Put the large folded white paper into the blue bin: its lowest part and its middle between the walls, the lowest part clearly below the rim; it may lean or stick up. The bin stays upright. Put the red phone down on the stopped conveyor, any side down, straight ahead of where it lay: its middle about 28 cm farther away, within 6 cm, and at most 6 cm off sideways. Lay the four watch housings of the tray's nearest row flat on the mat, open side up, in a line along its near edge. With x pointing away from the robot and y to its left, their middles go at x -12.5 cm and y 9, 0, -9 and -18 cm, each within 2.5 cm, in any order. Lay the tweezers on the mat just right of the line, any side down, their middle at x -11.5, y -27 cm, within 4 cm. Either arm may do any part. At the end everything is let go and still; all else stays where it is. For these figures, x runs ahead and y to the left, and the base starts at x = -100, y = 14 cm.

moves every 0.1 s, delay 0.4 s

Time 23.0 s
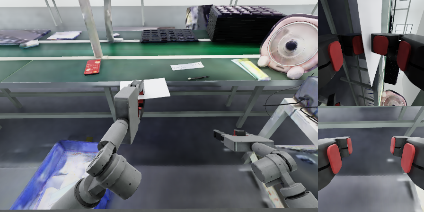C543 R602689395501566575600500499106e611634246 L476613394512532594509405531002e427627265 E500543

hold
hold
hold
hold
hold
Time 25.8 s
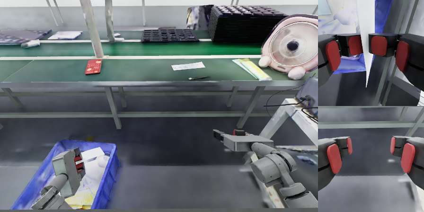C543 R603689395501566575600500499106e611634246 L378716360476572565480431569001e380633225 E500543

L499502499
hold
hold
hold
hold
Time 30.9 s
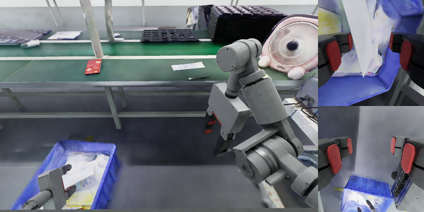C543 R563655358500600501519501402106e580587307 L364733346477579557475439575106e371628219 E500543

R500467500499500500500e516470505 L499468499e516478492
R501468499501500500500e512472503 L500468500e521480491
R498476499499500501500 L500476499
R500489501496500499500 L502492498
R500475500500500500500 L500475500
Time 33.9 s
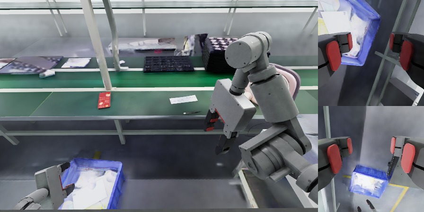C543 R563648355500600503518504402106e583585306 L363725346477579558476438575106e378630215 E500543

R500474501498500499500 L500473502
R500468499501500500500 L499468500
R500476500 L501476500
R500490500 L500491499
Re503494501 Le502494499
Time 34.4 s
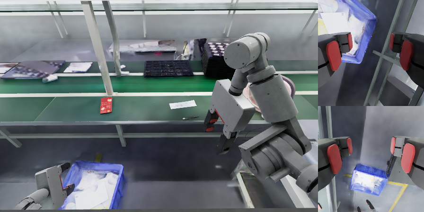C543 R566651356500600503519503402106e586589307 L365729346477579557476438575106e381634214 E500543

Re503494501 Le503494499
hold
hold
hold
hold
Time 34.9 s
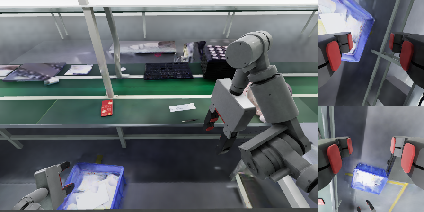C542 R563646353499600504520504402106e584583305 L365724343478579557475439575106e379628213 E500543

hold
L503497505500503502500e499500502
L511490517500511507500e494501510
L521480531500520514500e487501520
L528469543500528521500e481501530
L532460550500534528500e477499538
L532454549501537532500e475496541
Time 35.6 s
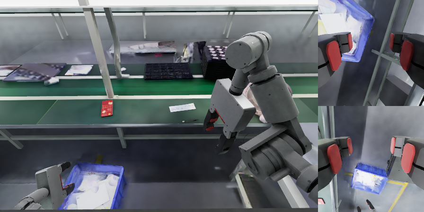C542 R563646353499600504519504402106e584584305 L366723345478578558483438577106e378628216 E500543

L530449546502537536500e474492542
L528449540502535538500e475489543
L523450534503532538500e478487540
L518453527503528536500e479485535
L513460520503523531500e483485529
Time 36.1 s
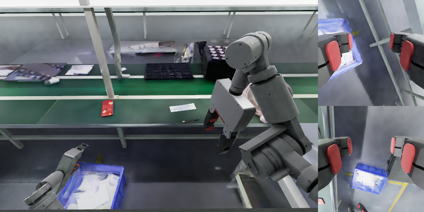C542 R564646353499600504519504402106e585584304 L382705368481569570553447566106e368628231 E500543

L508470513503516523500e487488520
L504482507502509514500e493492512
L501492503501503506500e498497505
L500498501
hold
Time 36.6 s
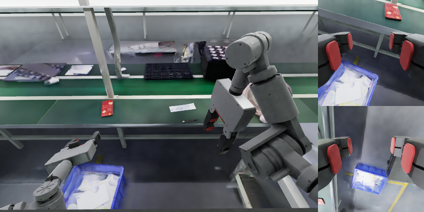C542 R564646353499600504519504402106e585584305 L393681383482552584598499521106e358622249 E500543

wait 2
B505499500
B510499500
B515498501
B518497501
B519496501
B519496501
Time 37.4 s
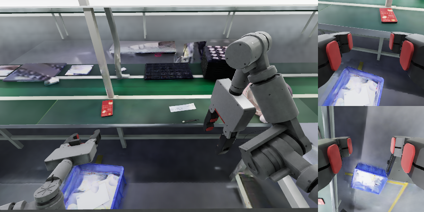C542 R564646354499600504519504402106e585584305 L393679384482550585598504519106e357620253 E500543

B519496501
B519496501
B519496501
B519496501
B519496500
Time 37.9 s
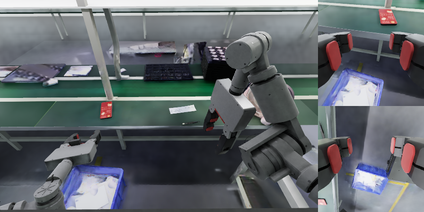C542 R563649358499600504520504402106e584586309 L392681388481550585598504519106e356622255 E500543

B519496500
B519496501
B519495501
B519495501
B519495501
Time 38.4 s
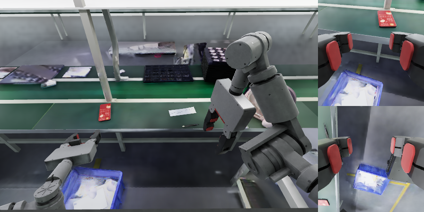C543 R565652355499600504520504402106e586589307 L394684385481550584598504519106e358626252 E500543

B519496501
B519496501
B519496501
B519496500
B519496500
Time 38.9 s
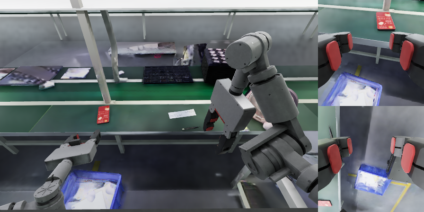C543 R564650358499600504520504402106e586587310 L393682387481550584598504520106e358624255 E500543

B519496501
B519496501
B519496501
B519496501
B519496501
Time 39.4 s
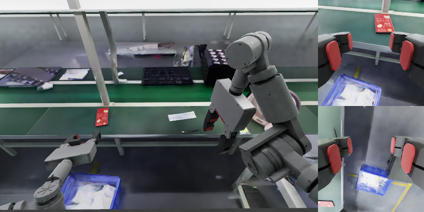C543 R563651357499600504520504402106e585588308 L392683385481550584598504520106e357624253 E500543

B520496501
B520495501
B520495501
B519495501
B519496501
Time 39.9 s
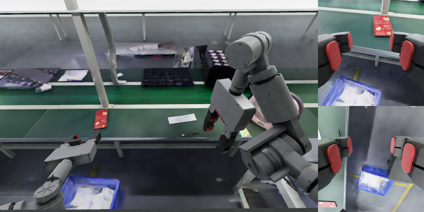C543 R562650354499600504520504402106e583587305 L391682383481550585598504519106e355623251 E500543

B519496501
B519496501
B519496501
B519496501
B519496501
